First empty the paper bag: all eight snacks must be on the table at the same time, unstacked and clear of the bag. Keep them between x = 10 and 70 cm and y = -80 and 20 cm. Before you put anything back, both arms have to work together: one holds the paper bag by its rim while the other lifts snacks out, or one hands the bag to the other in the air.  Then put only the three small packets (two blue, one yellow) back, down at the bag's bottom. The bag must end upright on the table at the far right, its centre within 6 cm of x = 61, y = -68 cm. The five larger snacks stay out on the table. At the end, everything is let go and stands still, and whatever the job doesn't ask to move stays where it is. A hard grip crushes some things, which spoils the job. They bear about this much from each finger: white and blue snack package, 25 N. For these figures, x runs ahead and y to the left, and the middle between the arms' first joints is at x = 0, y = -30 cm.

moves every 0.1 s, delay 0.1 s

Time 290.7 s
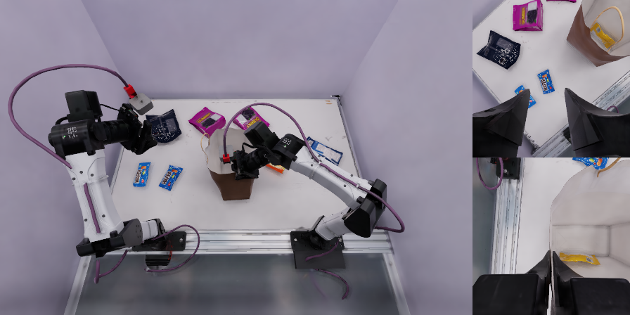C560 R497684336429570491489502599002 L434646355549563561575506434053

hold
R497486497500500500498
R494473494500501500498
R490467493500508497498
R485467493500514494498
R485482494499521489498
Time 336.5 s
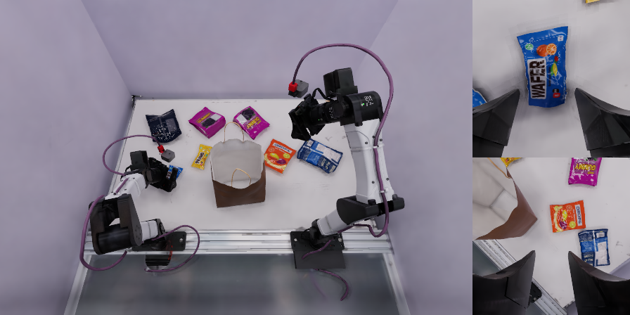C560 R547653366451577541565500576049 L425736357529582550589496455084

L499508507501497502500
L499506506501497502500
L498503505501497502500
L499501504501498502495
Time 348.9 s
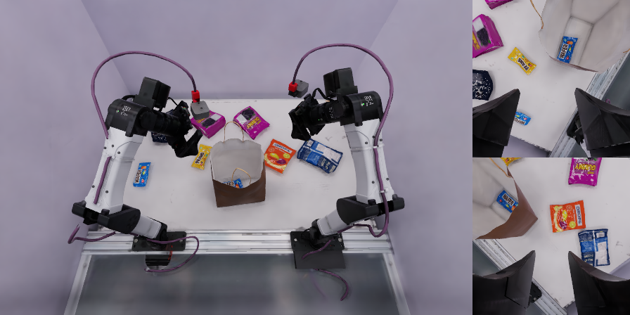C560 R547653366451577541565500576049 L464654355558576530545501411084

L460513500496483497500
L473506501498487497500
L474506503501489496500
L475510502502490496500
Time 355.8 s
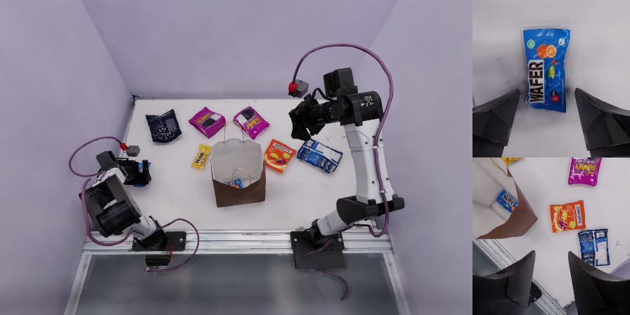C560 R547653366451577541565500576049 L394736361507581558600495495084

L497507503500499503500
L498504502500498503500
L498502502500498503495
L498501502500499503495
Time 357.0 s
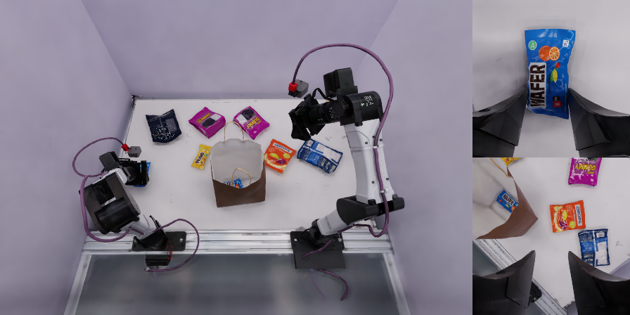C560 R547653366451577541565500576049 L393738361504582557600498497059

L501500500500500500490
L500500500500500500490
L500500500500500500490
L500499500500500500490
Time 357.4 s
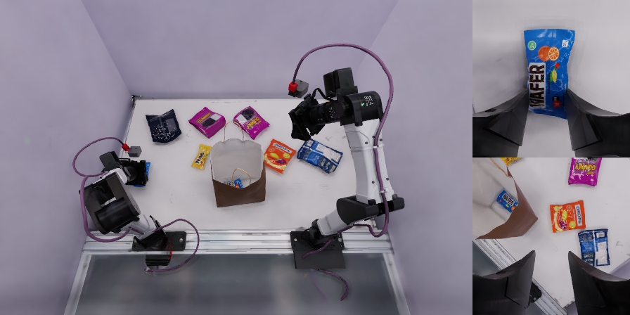C560 R547653366451577541565500576049 L393738362504582557600498497051

L500499500500500500490
L500500500500500500490
L500500500500500500495
L500499500500500500495
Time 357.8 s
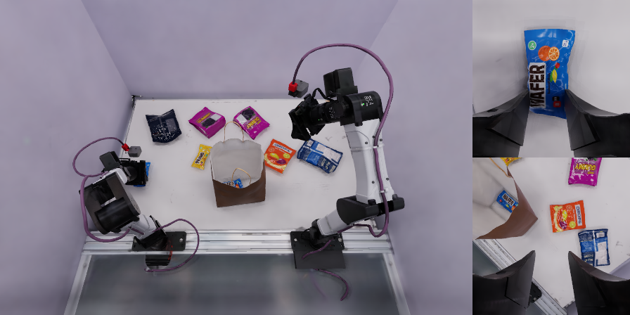C560 R547653366451577541565500576049 L393738362503582557600498497050

L500499500500500500495
L501500500500500500505
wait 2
L500485500
L500471500
L503457500500502499500
L503445503502504500500
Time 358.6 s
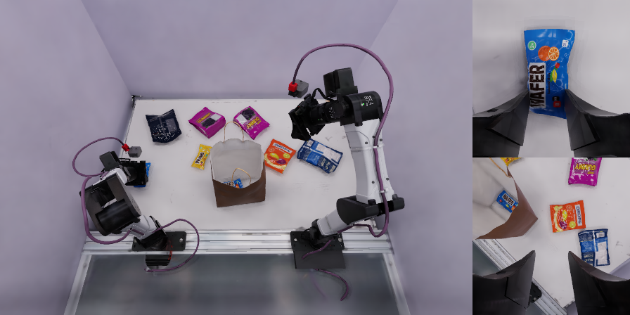C560 R547653366451577541565500576049 L394736360504583556600497497050

L510438503502508500500
L521438498501513499500
L531435495500518497500
L536431493500521497500
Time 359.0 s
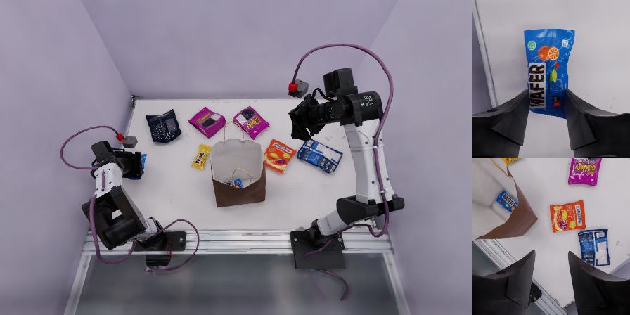C560 R547653366451577541565500576049 L395719362505581558600499493050

L539429492500523496500
L541428490500524496500
L544431488499525496500
L547433486499525495500
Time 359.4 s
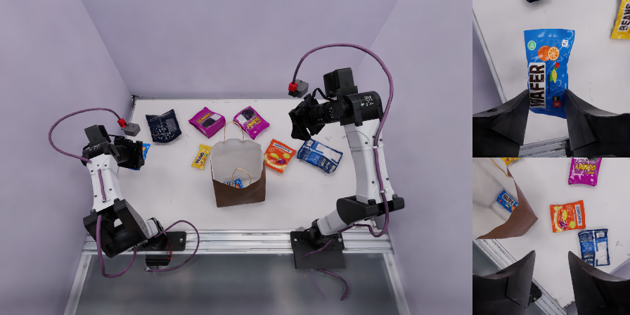C560 R547653366451577541565500576049 L404698363516580558597500475050

L552436484500526495500
L555440484500526495500
L559446484500526494500
L561450484500526494500
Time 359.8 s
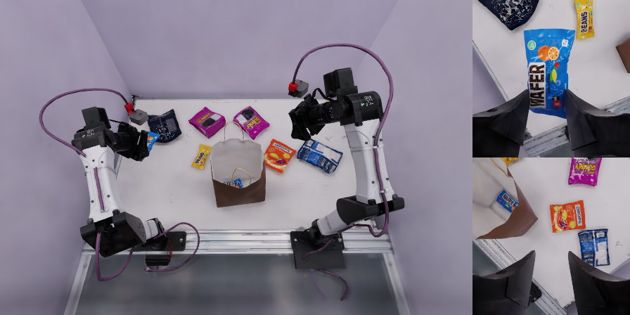C560 R547653366451577541565500576049 L417677362529578556588501453050

L564455485500526494500
L565457485501526495500
L560464486501523495500
L553470487501520495500
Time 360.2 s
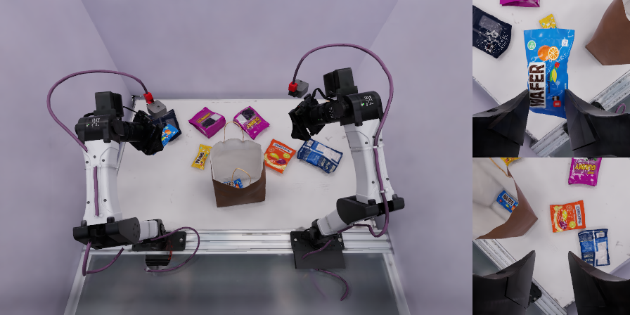C560 R547653366451577541565500576049 L436663360544575549573501432050

L546475488500516495500
L532482492499511495500
L533483493500511495500
L536484492500512496500
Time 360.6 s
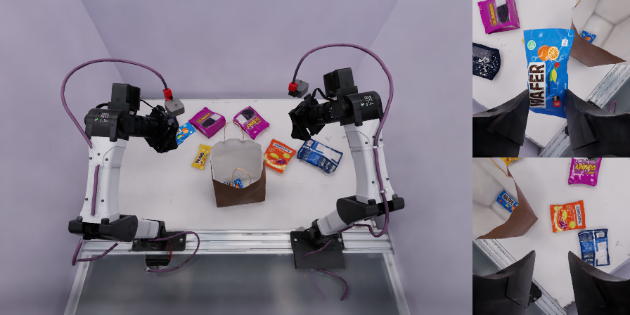C560 R547653366451577541565500576049 L449656358553574542560502420050

L545482491501516496500
L534485493501512497500
L532490493500511497500
L533494491499512498500
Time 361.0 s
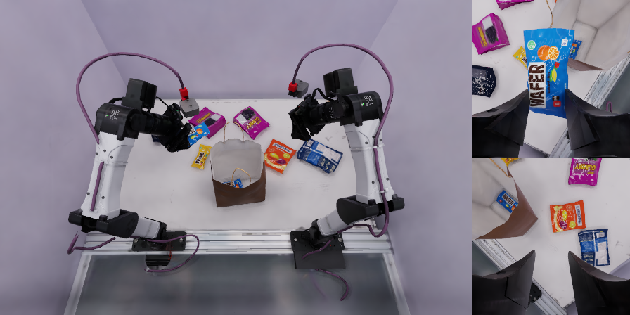C560 R547653366451577541565500576049 L461653356560572534548501412050

L539494490500515499500
L543498489500517499500
L539503490499516500500
L535505491499515500500
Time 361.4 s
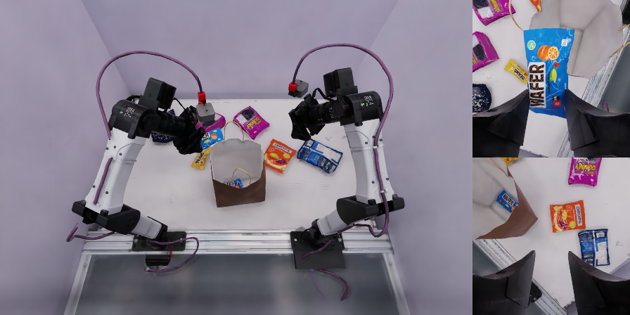C560 R547653366451577541565500576049 L473653352565573522533500406050

L525502497500510500500
L521501499501509499500
L519498500503508498500
L520497499503509498500
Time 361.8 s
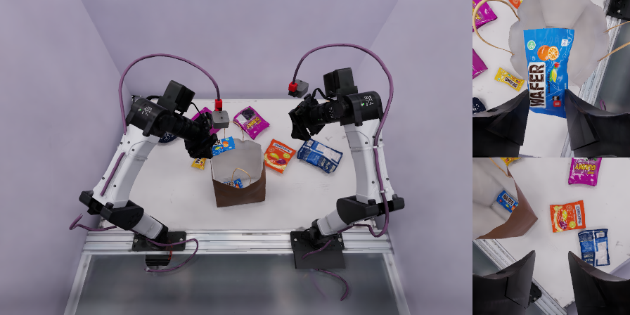C560 R547653366451577541565500576049 L481657349565575512523496403050

L519498500503509498500
L517498501503508498500
L515497502503507498500
L514496501504507497500
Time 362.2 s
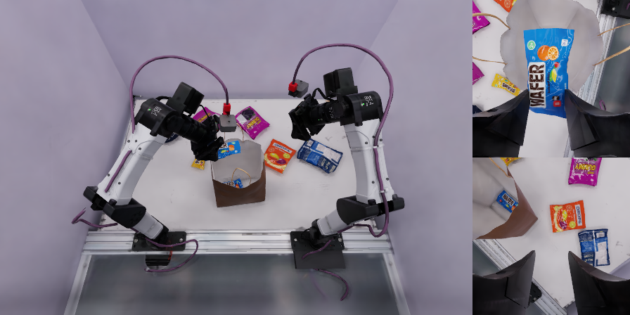C560 R547653366451577541565500576049 L485658347565576507517495402050

L513495502504507497500
L513496502503507497500
L512496502503506497500
L510495503503505497500
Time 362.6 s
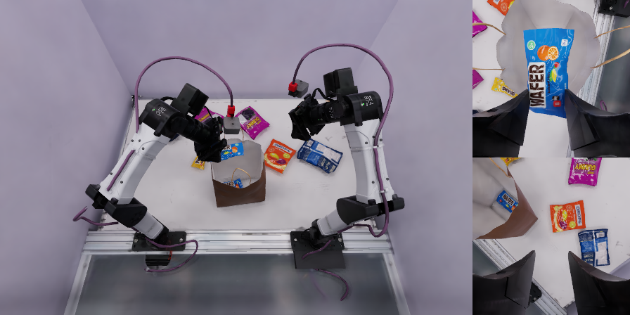C560 R547653366451577541565500576049 L488659347565576505514495401050

L508493503503505496500
L506492503504504496500
L506492503503504496500
L506492503503504497500
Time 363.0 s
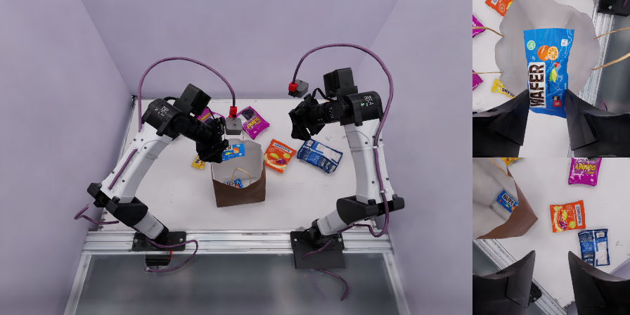C560 R547653366451577541565500576049 L488660347565576504512495401050

L506493502503503497500
L504495501502503497500
L502499499
hold
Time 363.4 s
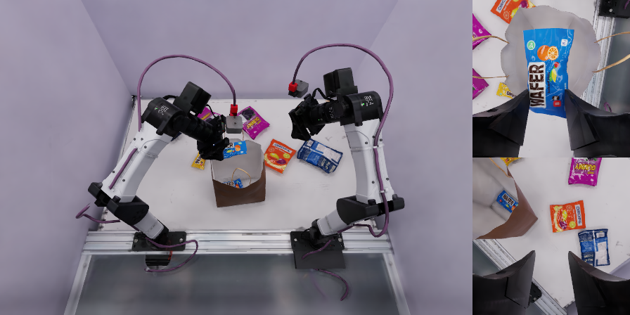C560 R547653366451577541565500576049 L490658348567574505510498400050

hold
hold
L498501499
L498501499
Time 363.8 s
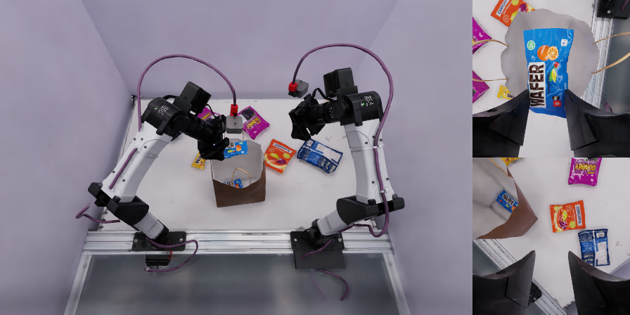C560 R547653366451577541565500576049 L490657348568573504508498400050

L498501499
L498501499
L498501499
hold
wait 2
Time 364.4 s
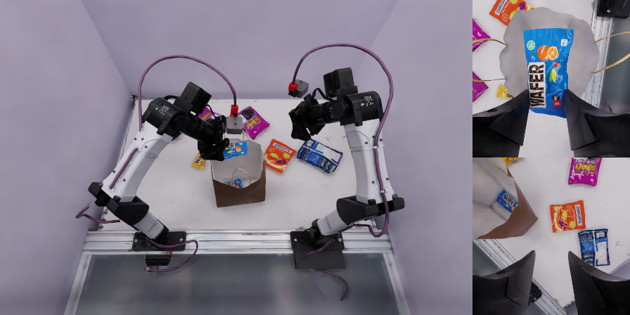C560 R547653366451577541565500576049 L490658347567574504508498400050

hold
L501513500499499508500
L502527501499499515500
L503541502498499522500
L503554504496498528500
L500562505495497530500
L497564504495496529500
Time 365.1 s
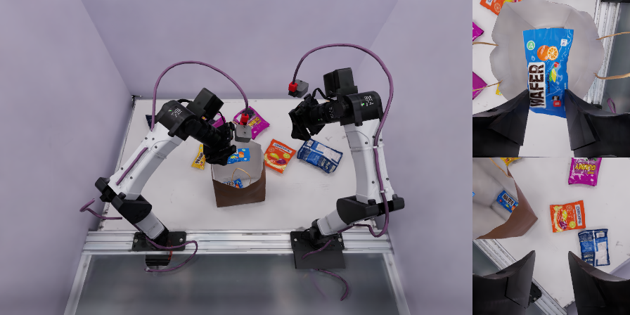C560 R547653366451577541565500576049 L493666346557582502505499400050

L494554502496496525500
L493550502497497520500
L494549502499497516500
L494549501499498514500
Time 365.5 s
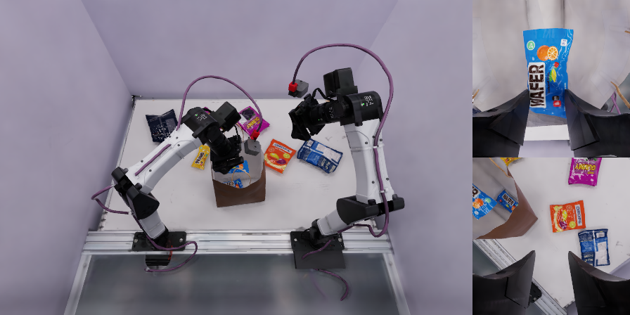C560 R547653366451577541565500576049 L492681345538592497506494400050

L495549501500498511500
L497546502501498508500
L497543502502498506500
L498542501502499505500
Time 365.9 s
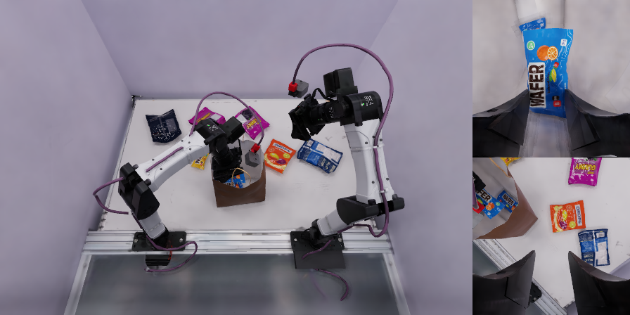C560 R547653366451577541565500576049 L490697343528596492506490401050

L501540501503501504500
L502537501503501504500
L502535500502502504500
L503534499501502505500
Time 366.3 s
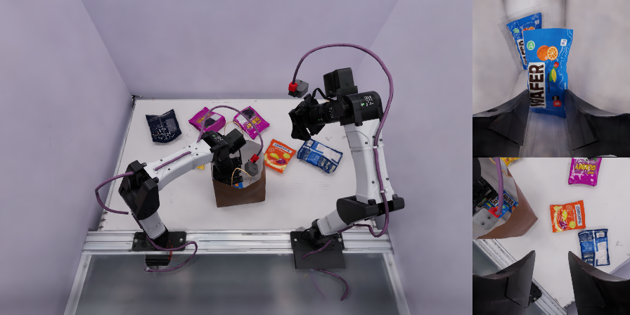C560 R547653366451577541565500576049 L489710342525596490505489401050

L502537498499503506500
L501540496497504507500
L500544494496504508500
L500544493496505508500
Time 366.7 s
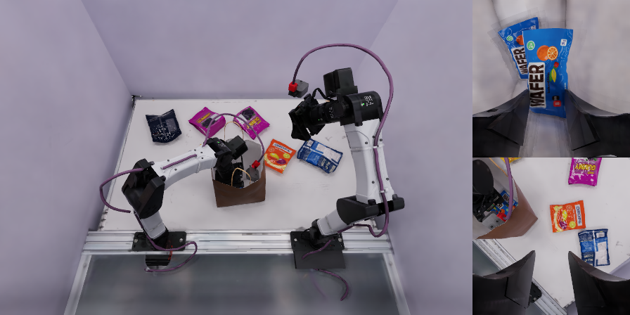C560 R547653366451577541565500576049 L490718340523597489504487401050

L500532494497504507500
L500521497498504505500
L498511498499503504514
L497508498499502504513
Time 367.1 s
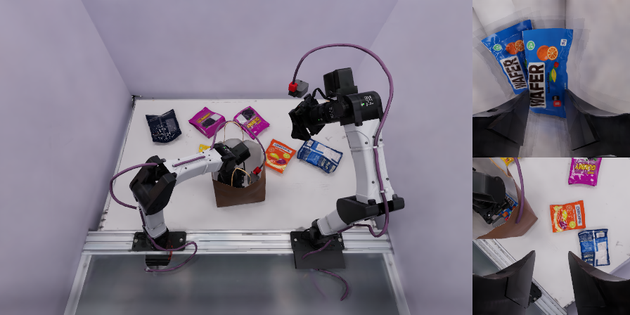C560 R547653366451577541565500576049 L491726339520597486502485401051

L495508497499502504510
L495508497498502505500
L495508497498502505500
L495507497499501504500
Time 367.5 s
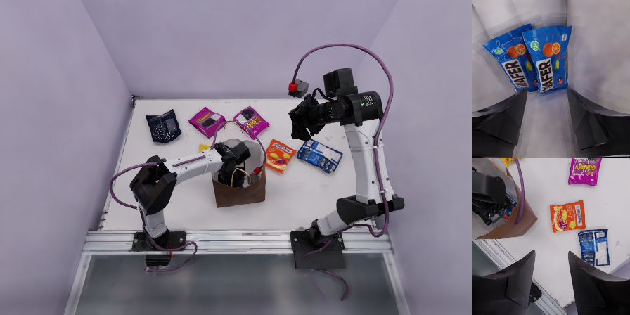C560 R547653366451577541565500576049 L491727339520597485501485401062

L495488502502499501495
L495468507505496498495
L495453511507495496490
L497439515509493493490
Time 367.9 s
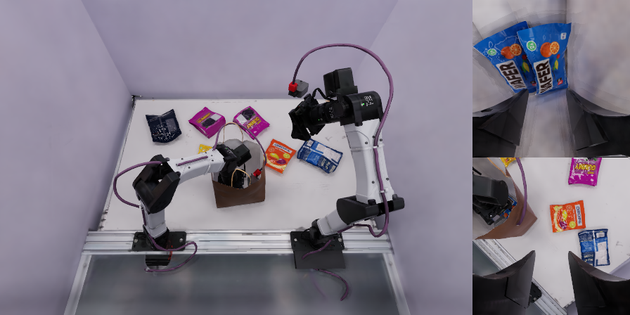C560 R547653366451577541565500576049 L490727339516597484500484401057

L500426518510492491490
L499422517508492492490
L498421515506492493492
L498422511504492494495
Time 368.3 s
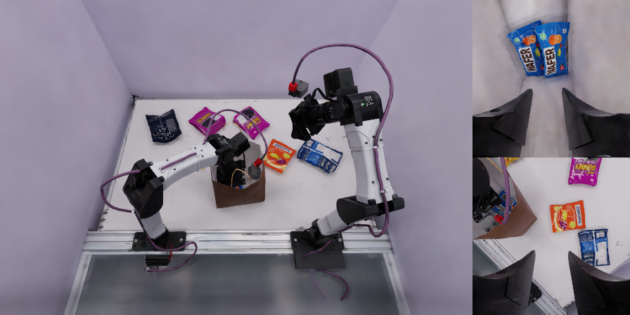C560 R547653366451577541565500576049 L492709343524597492501492400044

L496422508503492493500
L496422506502493491500
L492427504502493486500
L490433502500494482500
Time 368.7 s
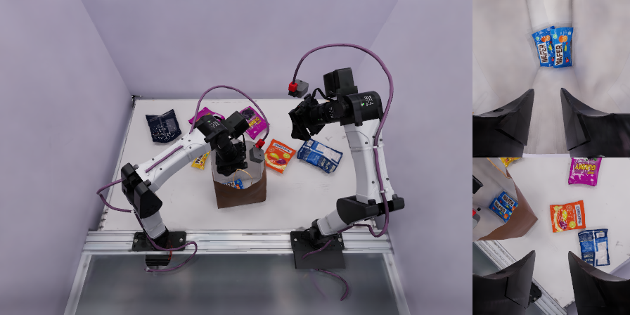C560 R547653366451577541565500576049 L494686347533594500504499400041

L489442498499495479500
L490439496500497475500
L492435494502499471500
L494432493503500468500
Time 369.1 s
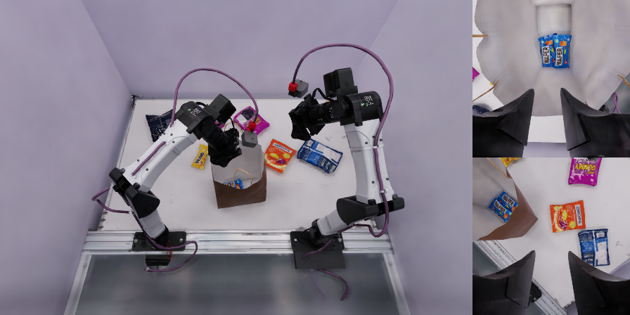C560 R547653366451577541565500576049 L491673349547588501509497400041

L483444498504494475540
L473455503504488482540
L475467505504488489533
L471473507503484492506
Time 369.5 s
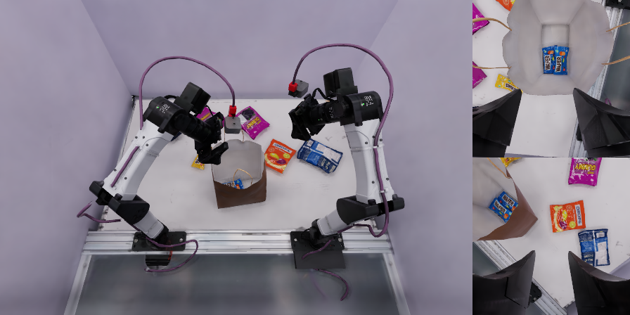C560 R547653366451577541565500576049 L485660350562578508516498401080

L467477507501481494500
L470479507500482494500
L467482507500479495500
L467485507500478496500
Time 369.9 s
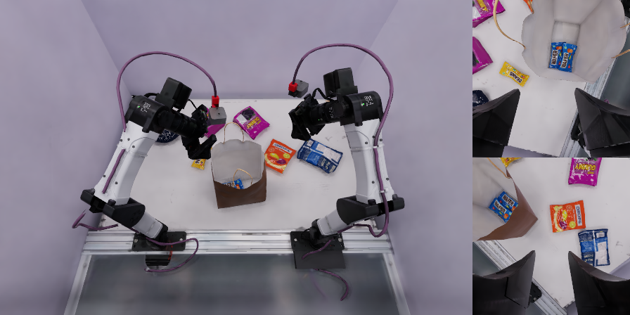C560 R547653366451577541565500576049 L476657353562577517530497405083

L467493510499474498500
L466502512498472500500
L472512513496471502500
L477517517496471502500
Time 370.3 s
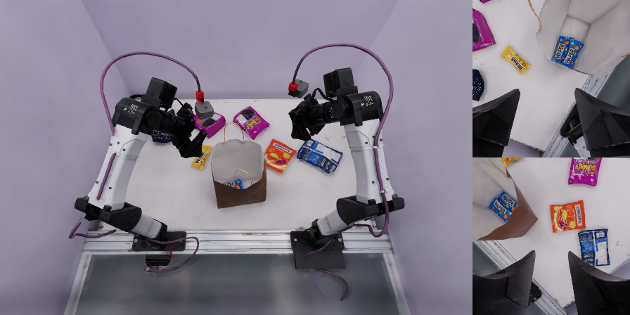C560 R547653366451577541565500576049 L467658355556578526548494413083

L482521521497470502500
L485524522497469502500
L487525522498469503500
L489525523499469503500
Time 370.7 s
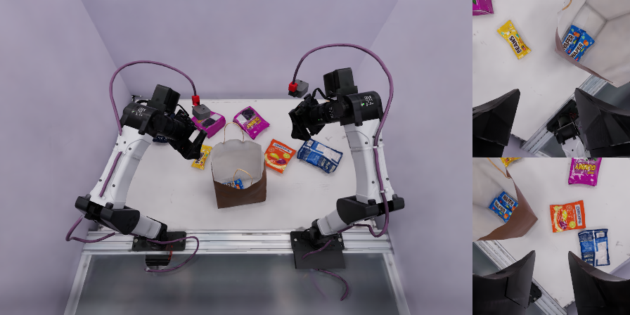C560 R547653366451577541565500576049 L462669357544585529567490427083

L491527523499469503500
L491529523499468503500
L494531522500469503500
L495533522500469503500
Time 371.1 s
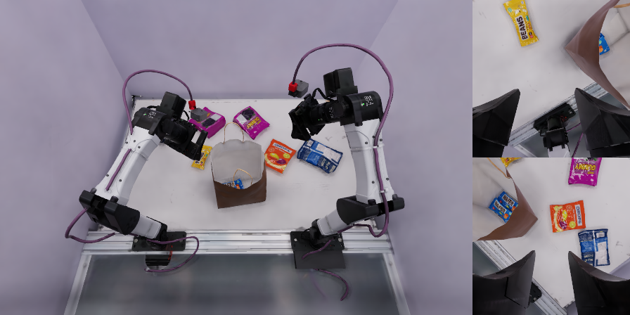C560 R547653366451577541565500576049 L458681361530590531584491447083

L497537522500469503500
L497539522500468503500
L497538521501469503500
L498533520502472503500
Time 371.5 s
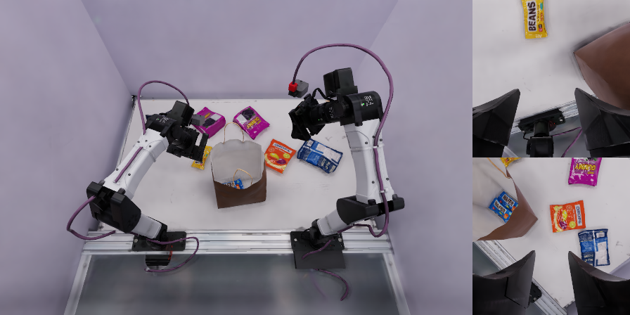C560 R547653366451577541565500576049 L457694362516594530595494469083

L499526519503475502500
L500514518505481501500
L500511516505483500500
L499510514505485500500
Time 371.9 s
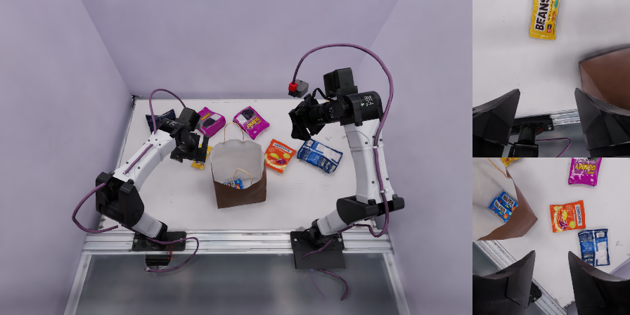C560 R547653366451577541565500576049 L456703364507595529599497486083

L499511512504486500500
L498512511503488501500
L499510511503489501500
L499508511504490501500
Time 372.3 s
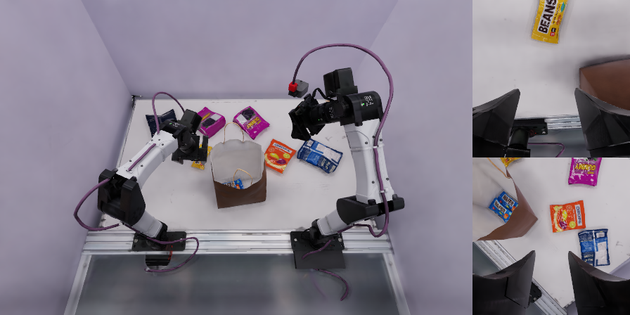C560 R547653366451577541565500576049 L456707365504596529600498495083

L499507510504490501500
L499508510504490501500
L499505510504491501500
L499503509504492500500
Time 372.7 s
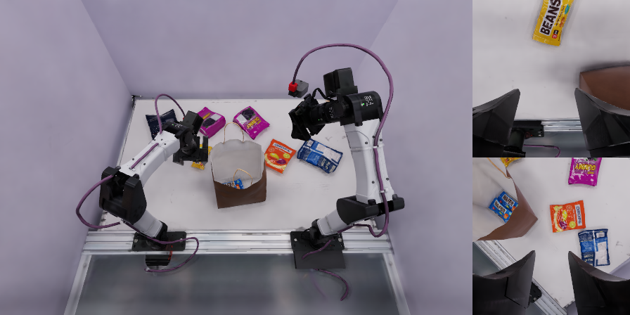C560 R547653366451577541565500576049 L456709366501596529600499500083

L499500508504494500500
L499499508504495500500
L498499508504495500500
L498499508504495500500
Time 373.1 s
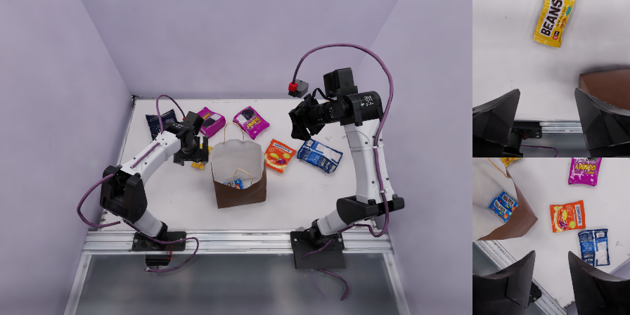C560 R547653366451577541565500576049 L456710366500596529600499502083

L499499507503496500500
L499499505502497500500
L499499503
L499499502
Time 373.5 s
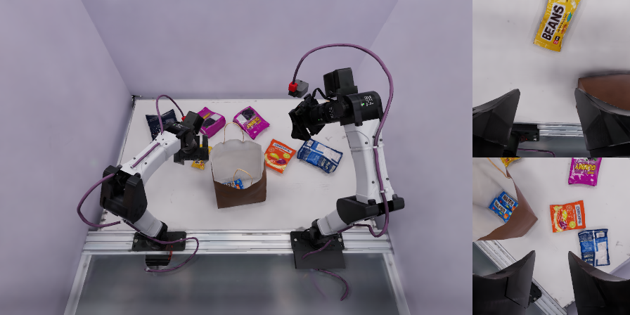C560 R547653366451577541565500576049 L456710368499595532600499505083

hold
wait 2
L501510509505506500500
L503520518509512499500
L504529525513517499500
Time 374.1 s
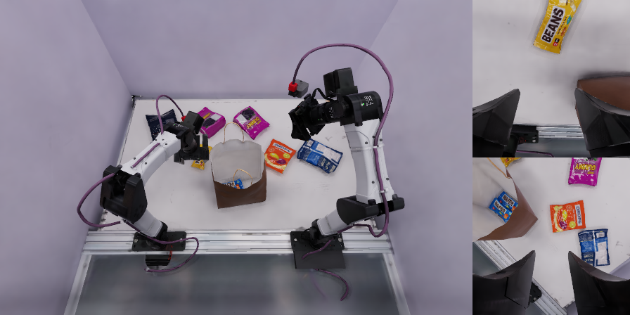C560 R547653366451577541565500576049 L456711368499594533600499505083

L505530531515521498500
L507527538518522497500
L509526541519524496500
L511526538518522496500
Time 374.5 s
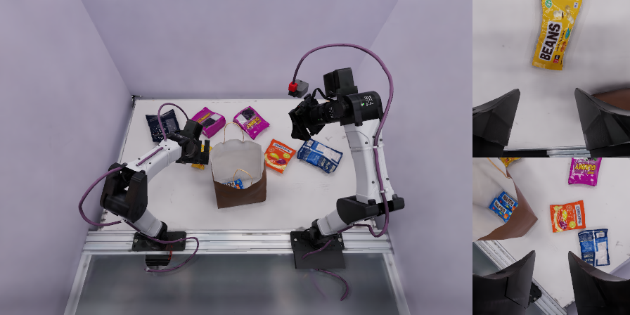C560 R547653366451577541565500576049 L455722374504591542600500490083

L512523534516520496500
L511513528513515496500
L510509523510512496500
L509507518508509496500
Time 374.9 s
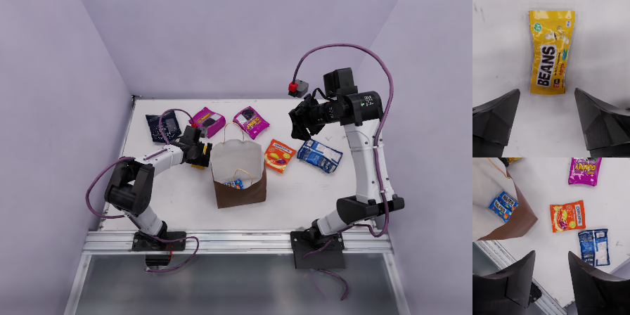C560 R547653366451577541565500576049 L457731381512586550597500477083

L507510513506508497500
L505509508504506498500
L505508506503505498500
L504505506503505498500
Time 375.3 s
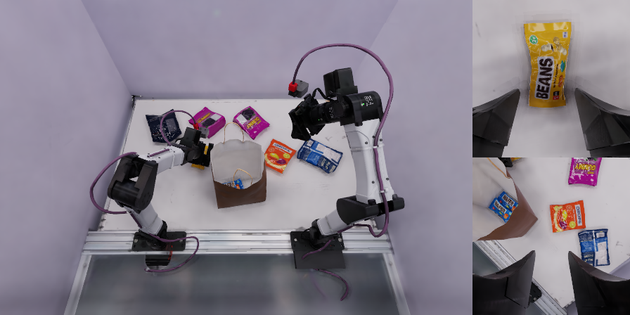C560 R547653366451577541565500576049 L458734383515584553596500473083

L504507506503504498500
L504509504502504498500
L503510503501504498500
L503508503501504498500
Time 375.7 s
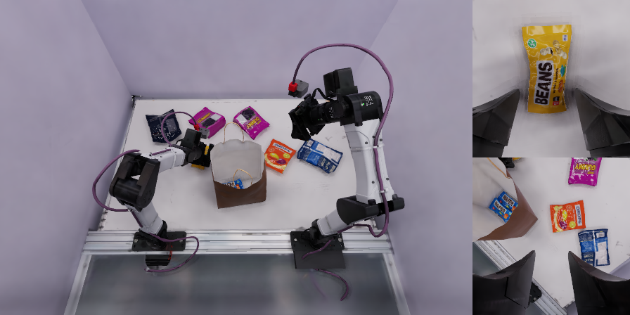C560 R547653366451577541565500576049 L458737384515583554596500472083

L503504503501504498500
L503501503502504498500
L503499502502504499495
L502500502501504499495
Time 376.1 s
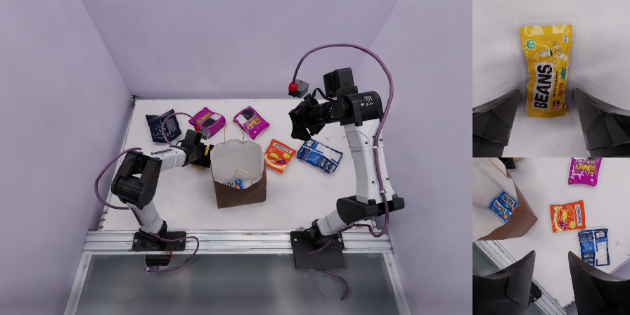C560 R547653366451577541565500576049 L458738385516583554596500472083

L502500501501504499495
L502500501501503499490
L502500501500502499495
L501500500500501499490
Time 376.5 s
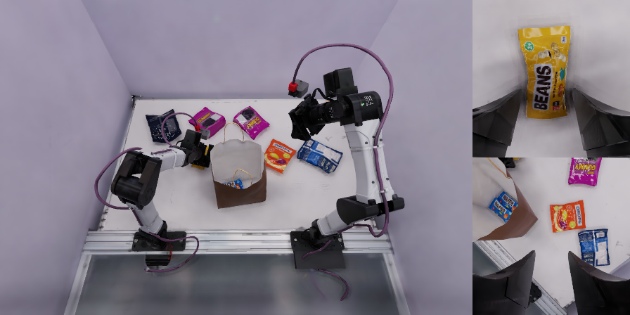C560 R547653366451577541565500576049 L459738385518582554595499470074

L501500500500501500490
L500499501500500500495
L500500500500500500490
L500500500500499500490
